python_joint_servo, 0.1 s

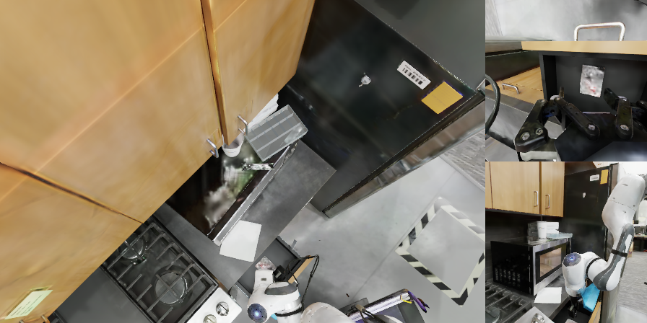R joints 35 9 1 -149 -49 147 56, 360 199 -7, 22 -35 -91, -37 84 -41, 74. Camera 437 300 1589, 26 -10 -96, -37 -93 0
arm.servo_j([0.618, 0.154, 0.016, -2.599, -0.863, 2.568, 0.978])
arm.gripper.move(0.074)

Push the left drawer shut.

arm.servo_j([0.672, 0.045, 0.051, -2.711, -0.877, 2.437, 1.063])
